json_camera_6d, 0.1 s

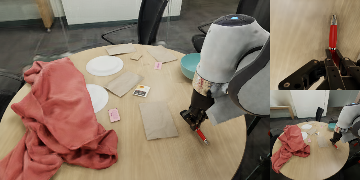R 197 117 575, 2 75 66, -93 25 -26, 12. Camera 492, -2 -76 -65
{"arm": {"position": [0.197, 0.117, 0.575], "rotation": [0.361, 0.612, -0.704, -0.933, 0.251, -0.260], "gripper": 0.012}}

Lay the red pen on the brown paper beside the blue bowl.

{"arm": {"position": [0.196, 0.123, 0.580], "rotation": [0.357, 0.610, -0.707, -0.934, 0.247, -0.258], "gripper": 0.000}}
